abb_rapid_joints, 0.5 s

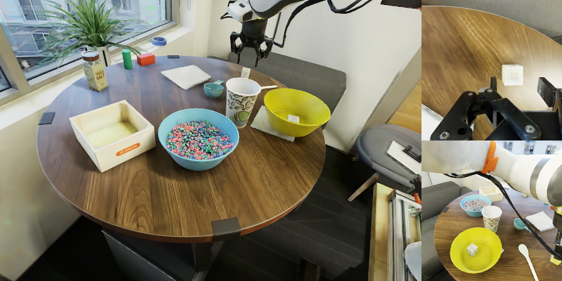R joints -14 31 -5 -81 -8 118 -122, 691 -262 60, 5 -20 -98, -96 -29 1, 59. Camera 409 500 391, 34 -66 -67, -85 -53 9
MoveAbsJ [-14.1,30.9,-4.8,-80.7,-8.1,118.1,-122.4], vmax, fine, tool0;
g_MoveTo 59.3;

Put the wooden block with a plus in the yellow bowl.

MoveAbsJ [-14.7,33.9,-5.0,-82.8,-7.8,123.6,-124.0], vmax, fine, tool0;
g_MoveTo 59.2;
